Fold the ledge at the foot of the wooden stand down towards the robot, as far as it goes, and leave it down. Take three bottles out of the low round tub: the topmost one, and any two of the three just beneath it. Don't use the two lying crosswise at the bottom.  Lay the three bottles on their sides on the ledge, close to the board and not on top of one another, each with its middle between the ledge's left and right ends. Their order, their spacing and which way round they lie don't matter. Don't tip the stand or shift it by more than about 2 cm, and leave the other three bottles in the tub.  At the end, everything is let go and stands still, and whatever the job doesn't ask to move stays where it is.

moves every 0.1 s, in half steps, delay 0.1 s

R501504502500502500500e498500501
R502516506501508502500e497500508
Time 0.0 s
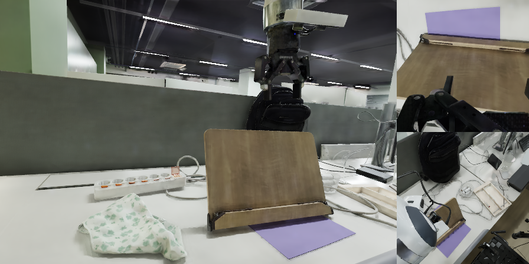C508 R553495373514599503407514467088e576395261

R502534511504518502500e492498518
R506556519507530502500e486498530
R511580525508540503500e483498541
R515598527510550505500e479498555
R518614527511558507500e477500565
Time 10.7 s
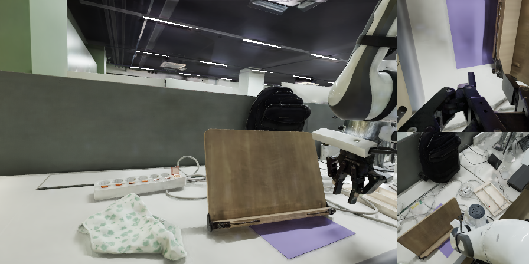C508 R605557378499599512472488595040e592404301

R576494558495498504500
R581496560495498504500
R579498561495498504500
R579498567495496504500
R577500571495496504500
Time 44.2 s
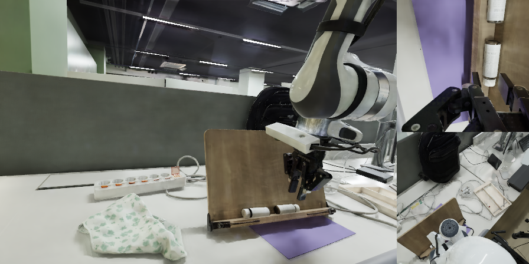C508 R569556375496599516471484594030e579402300

R551498514
R577496519
R589494524
R589494527
R582496528
R576498530500496506500
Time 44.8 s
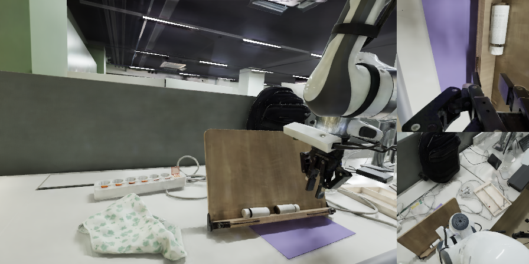C508 R583554377498599516472484595030e583402299

R573500532500496506500
R574502534500496506500
R575502536500496506500
R574502537500498506500
R577502537498498507500
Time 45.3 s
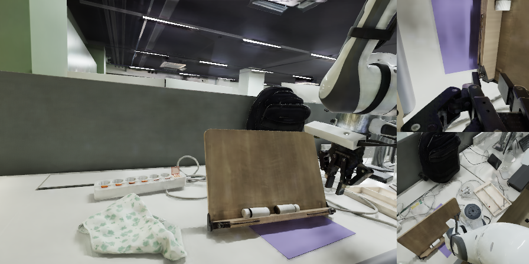C508 R600553381498599516471484595030e589403298

R578504539497498505500
R581504542495500504500
R580506544495500504500
R580506544495498504500
R580508547495498504500
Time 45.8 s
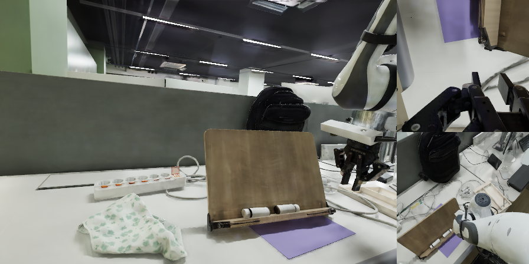C508 R615551386499599513474487596030e595405300

R580508550494498502500
R578510557494498502500
R576512561494498502500
R568514570495498504500
R561516577495498504500
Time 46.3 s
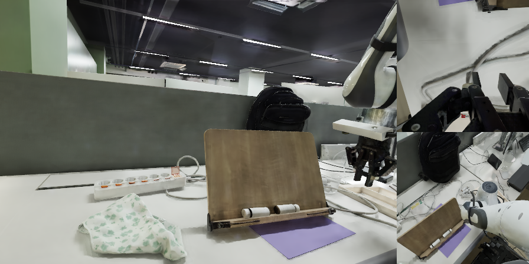C508 R629550392500600510475490596030e601408304

R549518587494498502500
R541518594494498502500
R526520601494500502500
R519522605494500502500
R509524606494502502500
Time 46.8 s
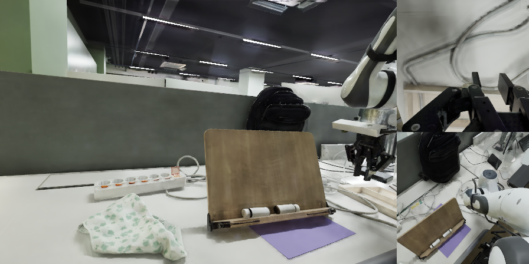C508 R639550406500600506475494597030e606416312

R505524607494502502500
R499526606494502502500
R497526608494502502500
R495528607494504502500
R495530607494504502500
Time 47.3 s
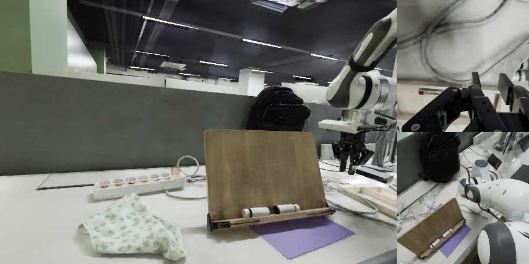C508 R639551421501600502476498597030e607425321

R494532603
R494534592
R495532580
R500528558
R500524550
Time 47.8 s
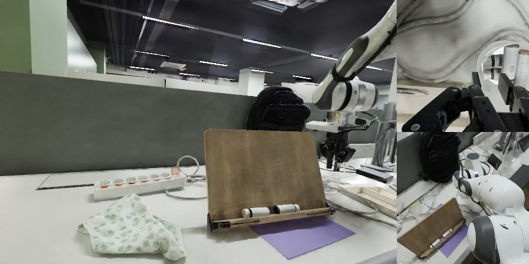C508 R636553437502600500478501597030e607437332

R501522544
R500520540
R497520537
R496520535
R496520532
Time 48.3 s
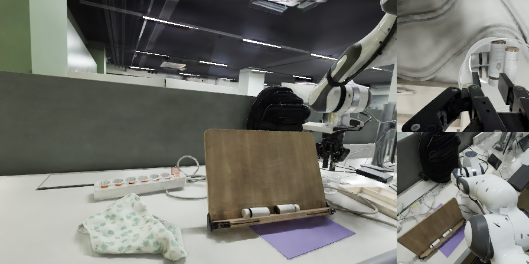C508 R637554443501600500478501598030e606443335

R496520532
R496520530
R498520523
R499518517
R498516513
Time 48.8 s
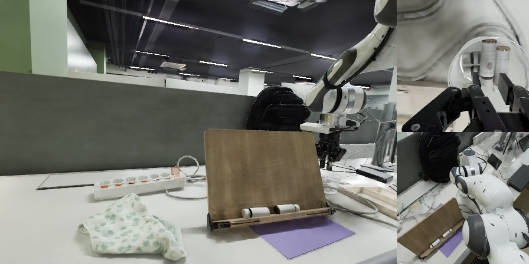C508 R636555446502600500478501598030e606448337

R498514510
R497514508
R495514507
R497510505
R497504503
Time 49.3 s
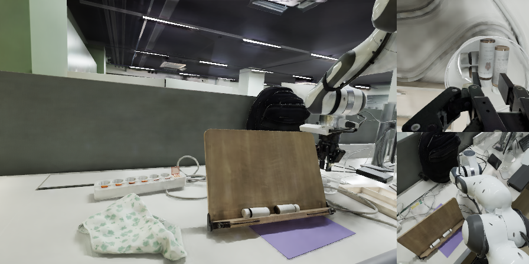C508 R636557447501600500478501598030e606450338

hold
R496496501
R496496501
R494498500
R496500498
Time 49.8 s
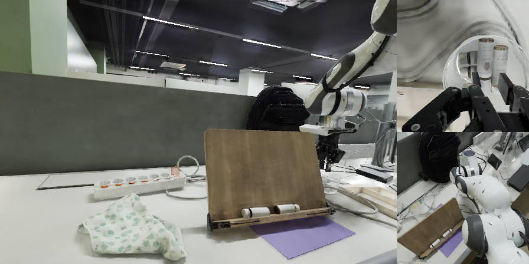C508 R637557448501600500478501598030e606451338

R496500498
R496500498
R496500498
hold
hold
hold
